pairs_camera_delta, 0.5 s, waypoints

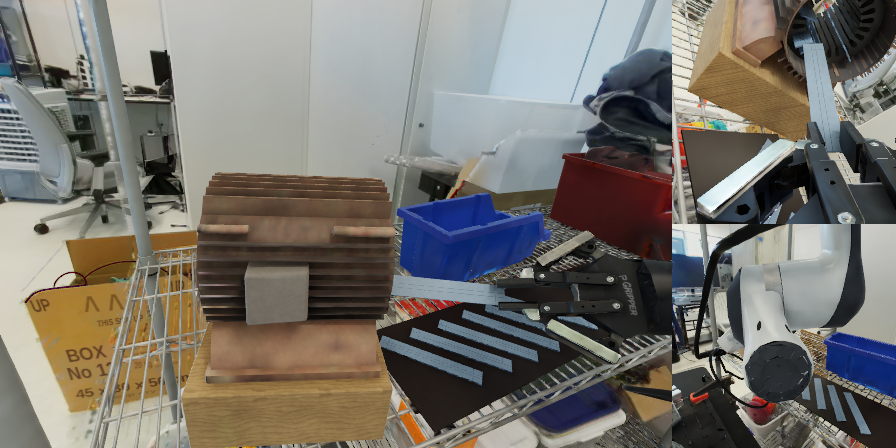R 195 80 369, -92 8 38, 7 -93 35, 21. Camera 365, 7 -91 -42

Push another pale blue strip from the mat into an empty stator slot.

position x=-26 y=+2 z=-4 rotation rx=-0.3 ry=-0.1 rz=+0.0 grip=-21
